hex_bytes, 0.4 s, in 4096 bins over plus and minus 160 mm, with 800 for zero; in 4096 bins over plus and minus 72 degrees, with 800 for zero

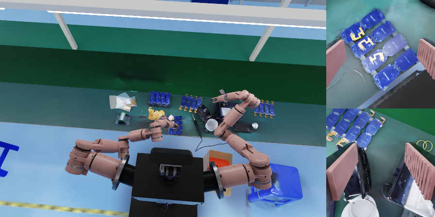R 388 1125 708, -16 87 47, 94 -1 34, 48. L 84 1221 570, 36 82 44, 77 0 -63, 69. Camera 1362, 1 87 49, 100 -1 0

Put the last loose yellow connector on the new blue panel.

done
